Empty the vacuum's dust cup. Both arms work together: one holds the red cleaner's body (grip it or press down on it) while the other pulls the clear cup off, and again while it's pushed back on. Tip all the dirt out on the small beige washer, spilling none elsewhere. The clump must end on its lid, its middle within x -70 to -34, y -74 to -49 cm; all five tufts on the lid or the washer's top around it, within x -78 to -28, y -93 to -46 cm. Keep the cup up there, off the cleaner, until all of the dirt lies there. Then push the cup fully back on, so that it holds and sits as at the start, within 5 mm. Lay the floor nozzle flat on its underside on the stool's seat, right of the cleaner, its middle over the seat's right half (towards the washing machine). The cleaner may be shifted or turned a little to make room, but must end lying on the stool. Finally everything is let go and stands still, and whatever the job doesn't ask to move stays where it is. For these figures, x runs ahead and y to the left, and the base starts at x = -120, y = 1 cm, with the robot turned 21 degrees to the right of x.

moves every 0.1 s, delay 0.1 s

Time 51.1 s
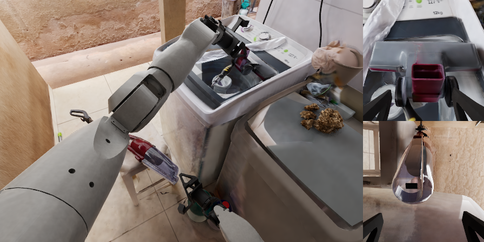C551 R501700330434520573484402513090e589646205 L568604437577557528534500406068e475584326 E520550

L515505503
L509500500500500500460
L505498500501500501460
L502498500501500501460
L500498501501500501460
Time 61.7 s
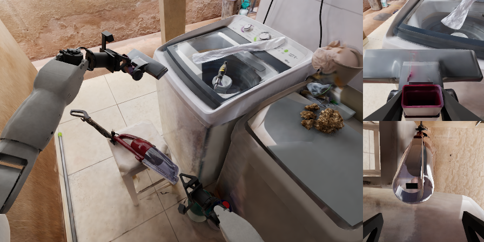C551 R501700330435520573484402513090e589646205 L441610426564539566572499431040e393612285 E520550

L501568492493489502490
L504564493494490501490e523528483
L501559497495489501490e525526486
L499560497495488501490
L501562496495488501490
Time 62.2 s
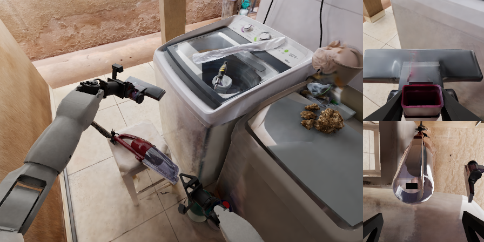C551 R501700330435520573484402513090e589646205 L438645424546550573585497448040e401625276 E520550

L502562496495489502490
L501561497495489502490
L502560497495489502490
L502559499496488501490
L503557501496488501490
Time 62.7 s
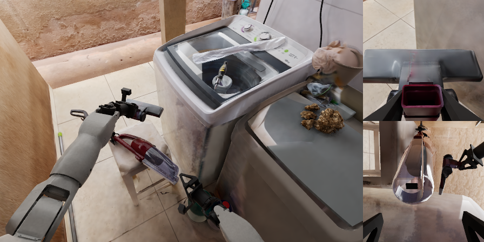C551 R501700330435520573484402513090e589646205 L436678421527561575595498468040e413633273 E520550

L504552501497491501490
L505547502498494500490
L505534503
L502523505
L499509507
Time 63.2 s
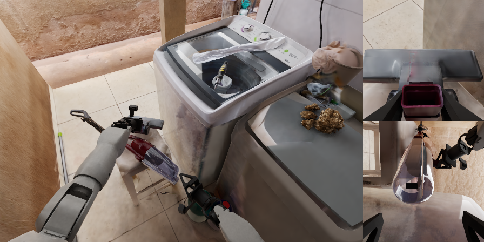C551 R501700330435520573484402513090e589646205 L438706419517566573598498479040e426637275 E520550

L500504507
L503498505
L503495504
L503493504
L503493504
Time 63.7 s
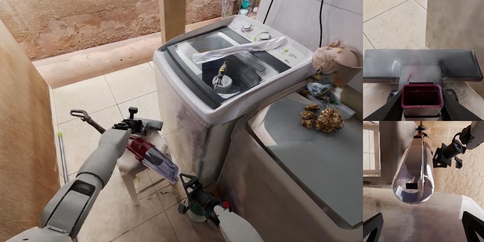C551 R501700330435520573484402513090e589646205 L436709420516566574598499480040e427637277 E520550

L503493504
L502494503
L501495502
L501496501
L501497501
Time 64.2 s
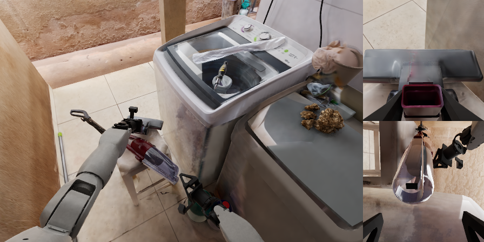C551 R501700330435520573484402513090e589646205 L437708421516565575598499480040e428636277 E520550

L500498501
L499498500
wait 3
L498506502502500501490
L497514505503499501490
L498516506
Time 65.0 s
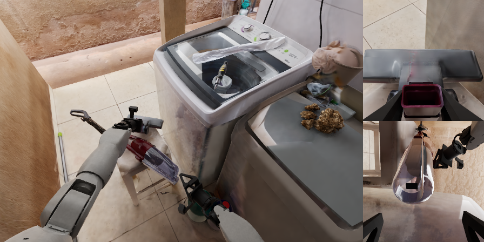C551 R501700330435520573484402513090e589646205 L436708422516562577598500480040e428636278 E520550

L500517503501500500490
L502513502
L501509503
L500507502
L500507499
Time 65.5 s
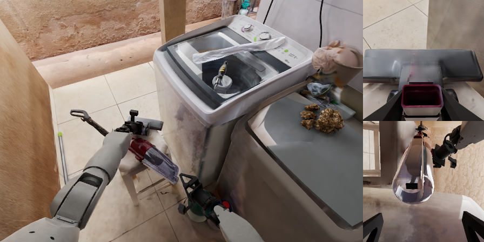C551 R501700330435520573484402513090e589646205 L436716423516560578598500480040e432635283 E520550

L499505498
L499504498
L500503498
L500503497
L499503497
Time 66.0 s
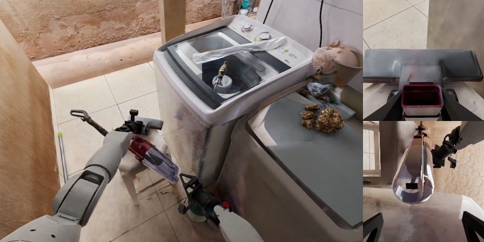C551 R501700330435520573484402513090e589646205 L436716424516560578598500480040e433634285 E520550

L499504497
L500503497
L500502497
L499502497
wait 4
L500499500500500500519
L500499500500500500519
L500499500500500500518
hold
L500498500
L499498500
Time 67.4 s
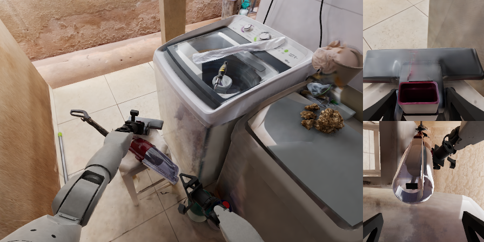C551 R501700330435520573484402513090e589646205 L436716424516560578598501480057e433634284 E520550

L499497501
L500497501
L500498500
L499491495
L498484490
L497482485
L493483484
L492477483
L493470482
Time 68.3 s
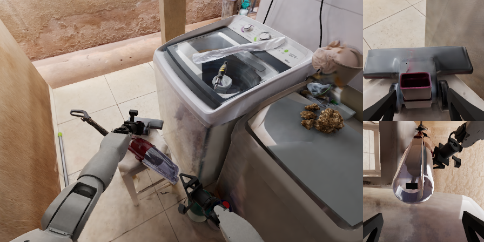C551 R501700330435520573484402513090e589646205 L437710419517561578598499480057e427638275 E520550

L494466481
L493467480
L495474484
L497480488
L499489493
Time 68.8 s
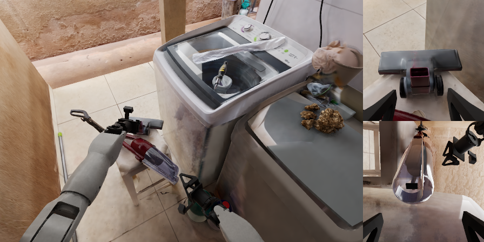C551 R501700330435520573484402513090e589646205 L435696411517560578598499479057e419640263 E520550

L498495497
L498499499
L498499500
L498498500
L499498500
L499498500
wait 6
R500492500e499492499 L500491500e500492500
R500485500e499485499 L500484500e500485500
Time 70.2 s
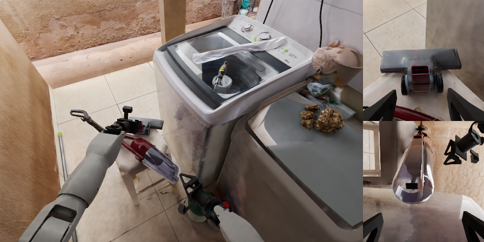C551 R501700330435520573484402513090e589645205 L434694410516561578598500480057e418639261 E520550

R499479500e499479500 L500478500e500479500
R499477500e499477500 L500476501e500477500
R499476500e500477500 L501476501e500477500
R499477500e500477500 L501476501e500477500
R499477500e500477500 L501477500e501477500
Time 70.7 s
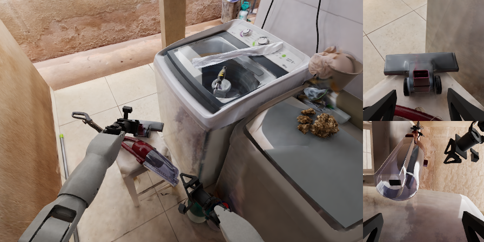C550 R506698332435520573484402513090e593644207 L439692412517561578598500479057e422638264 E520550

R499477500e499477500 L501476500e500477500
R499477500e500477500 L501476501e500477500
R500477500e500477500 L501476501e501477500
R500477499e500477500 L500477500e500477500
R499477499e500476500 L501477500e501476500
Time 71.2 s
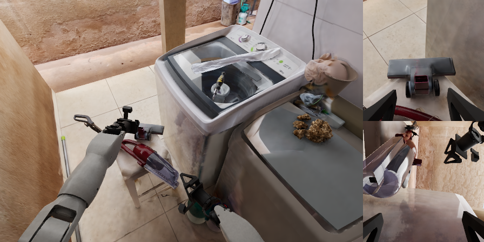C550 R503698331436520574484402513090e589644205 L437692411517561578598500479057e419638263 E520550

R499477500e499477500 L501477500e501477500
R499477500e499477500 L501477500e501477500
R499477500e500477500 L501477500e500477500
R499477499e500477500 L501478500e500477500
R499477499e500477500 L502478500e501477500
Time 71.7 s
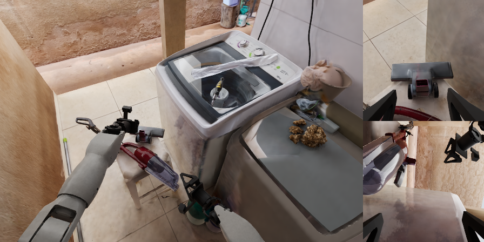C550 R507700332434520573484402513090e596646208 L439694412515561578598500481057e424640262 E520550

R499478499e500477500 L501477500e501477500
R499478499e500477500 L502477500e501477500
R499477500e499477500 L502478500e500477500
R499477500e499477500 L502478500e500477500
R499477499e500477500 L502477500e501477500
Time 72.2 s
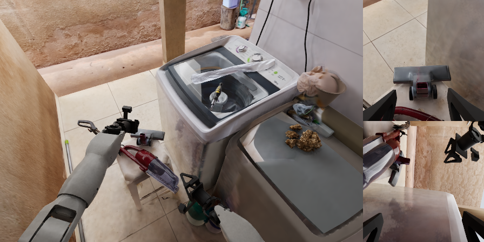C550 R502699329435520573484402513090e591645205 L434693409516561578598500480057e419639260 E520550

R499477499e500477500 L501477500e501477500
R498477499e500477500 L501477500e501477500
R498477499e499477500 L502478500e500477500
R499478500e500477500 L501478500e500477500
R499478499e500477500 L501477500e500477500
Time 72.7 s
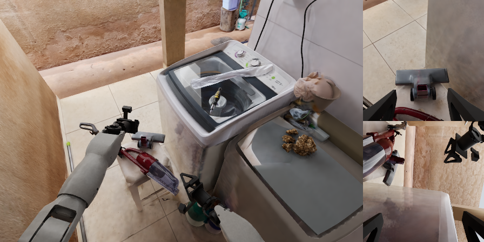C550 R503701330434520572484402512090e592647207 L434695409515561578598500482057e420641260 E520550

R499477500e500477500 L501477500e501477500
R499477500e500477500 L502478500e501477500
R499477500e500477500 L502478500e501477500
R499477499e500477500 L502477500e500477500
R499481499e500481500 L502481500e500481500
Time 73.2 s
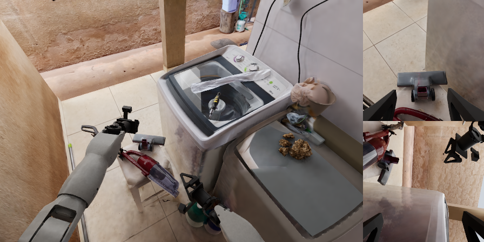C551 R506698329436520574484402513090e593645203 L440692409517561578598500479057e422639260 E520550

R499488500e500488500 L501489500e501488500
R499494500e499493500 L501495500e501493500
Re499495500 L502500499e502495500
Re499495500 Le502496500
Re499495500 Le502496500
hold
hold
hold
hold
L500498500
L500498500
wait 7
L511489503501501500505
L522480506502502500505
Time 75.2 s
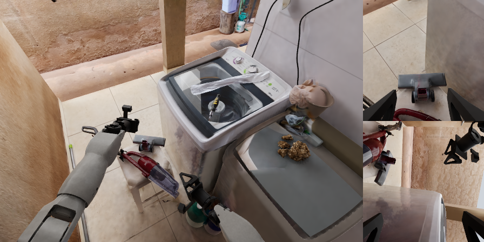C551 R504703325435520573484402513090e593650200 L438697406516560578598500480058e421644257 E520550

L539467510504503499500
L549460513505503498500
L557458514505504498500
L558461513504504498500
L557466512503504499500
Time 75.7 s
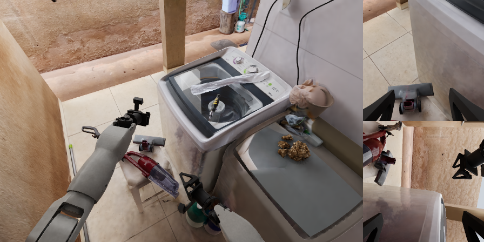C551 R504703325435520573484402513090e593650200 L457684409521557580597500475061e426645259 E520550

L558468512503504499500
L560472511502504499500
L561475511501503499500
L561480510500503500500
L563483509499503500500
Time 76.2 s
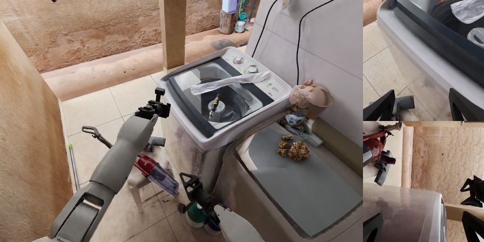C551 R504703325435520573484402513090e593650200 L484673414526555580595501469061e439646266 E520550

L562488508498503500500
L561491507498503500500
L562493507497503500500
L563495506497503500500
L563495506497503501500
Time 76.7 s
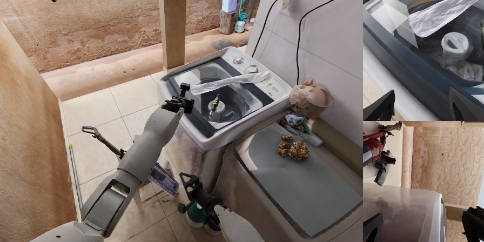C551 R504703325435520573484402513090e593650200 L514671416529559575593500464061e456643275 E520550

L564494506497503501500
L556494506497502500500
L549493506498502500500
L539494504498501501500
L532496503
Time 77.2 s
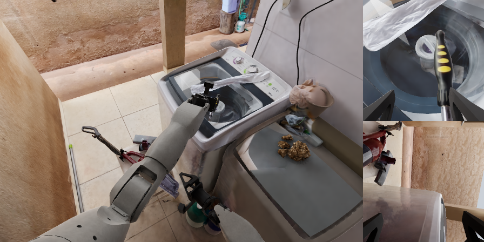C551 R504703325435520573484402513090e593650200 L541671418532563571591499460061e474638282 E520550

L523496503499501500500
L516496503
L507495503
L503495502
L501496502
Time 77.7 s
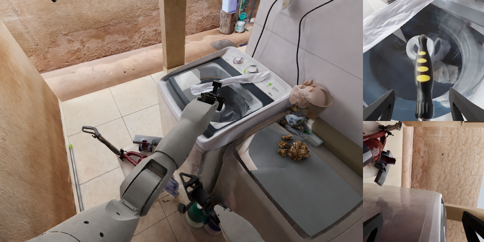C551 R504703325435520573484402513090e593650200 L549671418532565569591499459061e480635285 E520550

L500496502
L500496502
L500496501
L501496501
L500497501
L500498501
L500498500
hold
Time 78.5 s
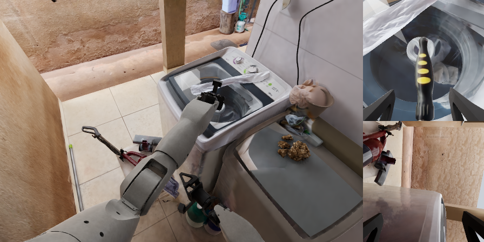C551 R504703325435520573484402513090e593650200 L549671419532565570591500459061e480634286 E520550

hold
L501505502498500501500
L503510504
L505514508497499501500
L509514508497500501500
L510515508
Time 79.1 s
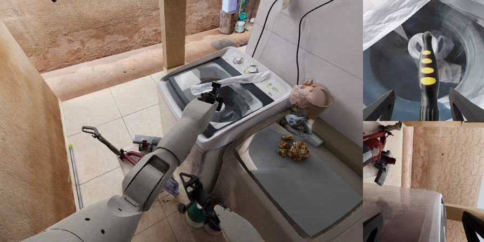C551 R504703325435520573484402513090e593650200 L548676421529567568592500460061e482632288 E520550

L509512509499500500500
L505511509
L505511508
L505507507
L505504505
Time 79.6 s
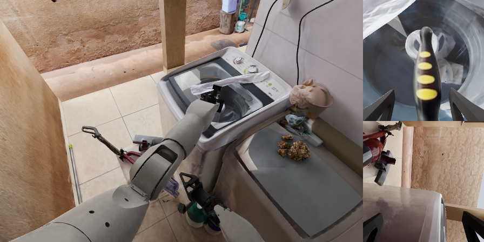C551 R504703325435520573484402513090e593650200 L551684425529569567592500460061e487626293 E520550

L504500503500500500462
L504499501500500500462
L503498500500501500475
L502498499500501500494e496498502
L501498499500500500494
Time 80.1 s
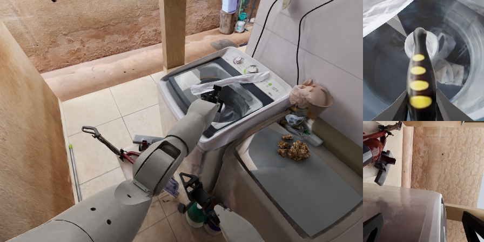C551 R504703325435520573484402513090e593650200 L552685426529569567592500460029e489623295 E520550

L500499500499500500494
L501498500500503500504
L504496499500507500500
L505496499500510500500
L503496500500512501500
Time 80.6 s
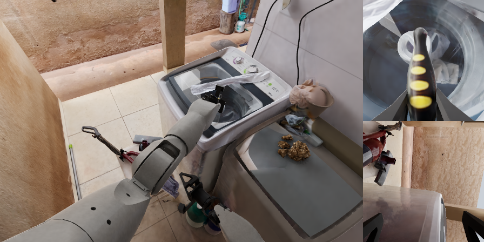C551 R504703325435520573484402513090e593650200 L555685425535568564589499454029e488623296 E520550

L502495502500512501500
L502496503500512500500
L502497503501510500500
L501498502501508501500
L500498502501504501500
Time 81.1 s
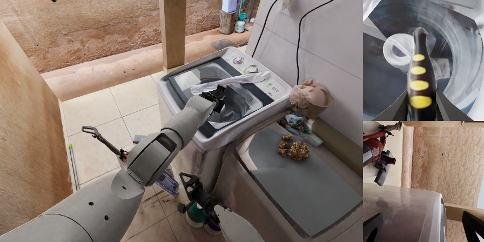C551 R504703325435520573484402513090e593650200 L558684424547569556577499437029e485620300 E520550

L499498501
L499498501500500500530
L499499500500500500530
L499498501500500500520
L500498501
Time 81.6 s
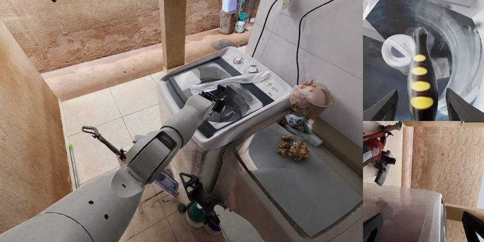C551 R504703325435520573484402513090e593650200 L558685425548569554576499435056e485619301 E520550

L499498501
L499498501
hold
hold
L501498499
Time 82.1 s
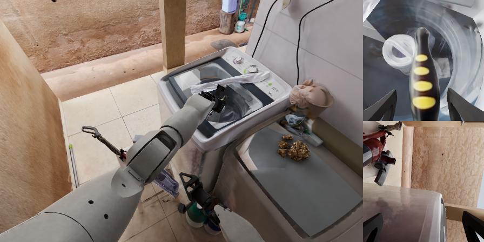C551 R504703325435520573484402513090e593650200 L557684425548569555576499435057e484619301 E520550

L499489497
L496481494
L493475494
L489479493
L480480496501499499500
L474478500502500498500
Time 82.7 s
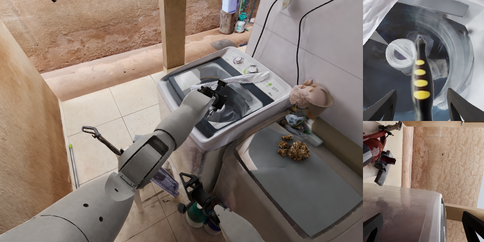C551 R504703325435520573484402513090e593650200 L556674423549568555575499434057e477623299 E520550

L461481506504501497500
L452483511505501497500
L447484514505501496500
L447484514505501496500
L457485512504501496500
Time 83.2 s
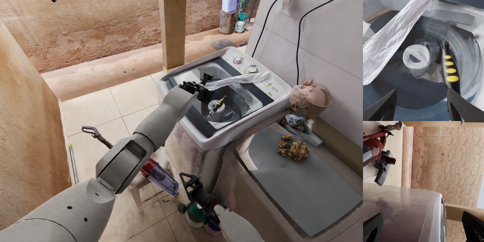C551 R504703325435520573484402513090e593650200 L538665427554561558574499433057e462627297 E520550

L466487509504501497500
L476491506503500498500
L485493502
L494498499
L499499499
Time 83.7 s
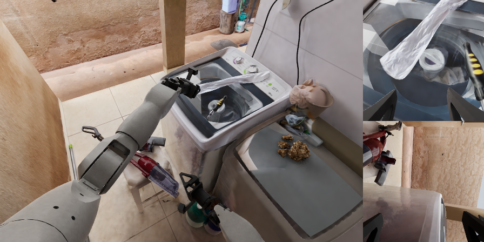C551 R504703325435520573484402513090e593650200 L523660431556556561574500433057e451627297 E520550

hold
hold
L501498499
L501499499
hold
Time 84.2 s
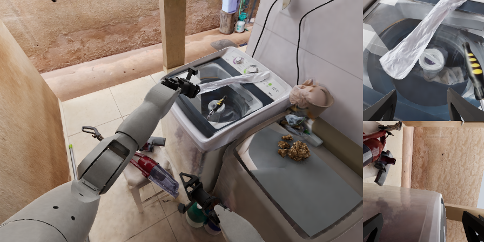C551 R504703325435520573484402513090e593650200 L523660431556556561574500432057e451627297 E520550

hold
hold
hold
hold
L500498499
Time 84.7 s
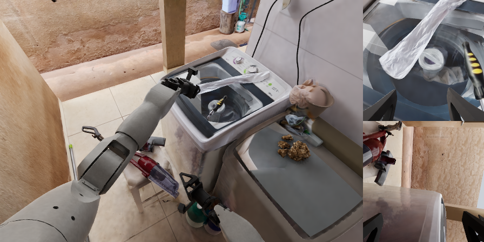C551 R504703325435520573484402513090e593650200 L523660431556556561574500432057e451627297 E520550

L500498500
hold
L500498500
L500497500
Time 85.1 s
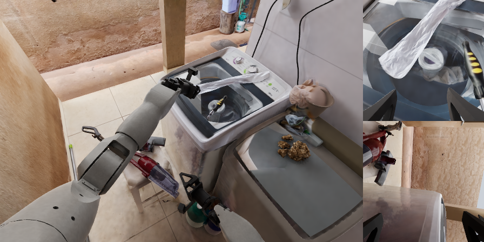C551 R504703325435520573484402513090e593650200 L523660431556556561574500432057e451627297 E520550

L500497500
done
